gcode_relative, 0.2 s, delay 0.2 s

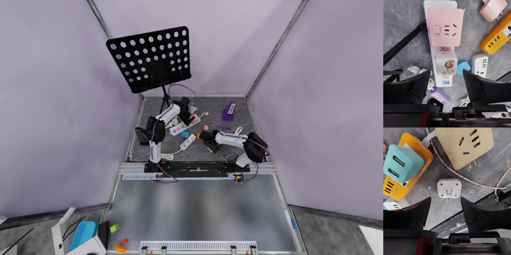R 159 -114 40, 24 -21 -95, -74 -67 -3, 84. L 375 92 101, 15 -30 -94, -84 -54 4, 87. Camera -151 35 941, 48 0 -88, 0 -100 -1

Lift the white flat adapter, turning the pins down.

T1 G91 G1 X0.6 Y-1.3 Z-2.1 A-0.1 B0.0 C0.1 S84.8
T2 G91 G1 X2.8 Y-1.2 Z6.8 A-0.4 B-0.8 C0.0 S87.2
